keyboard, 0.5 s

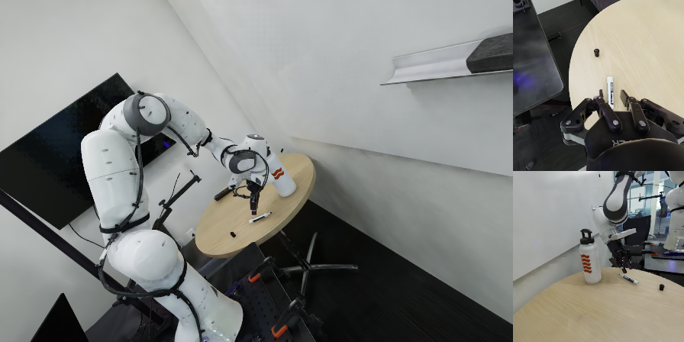R -360 536 922, -56 83 4, 11 3 99, 44. Camera 598, -24 37 90, 84 55 0

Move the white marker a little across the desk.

> f2 x1
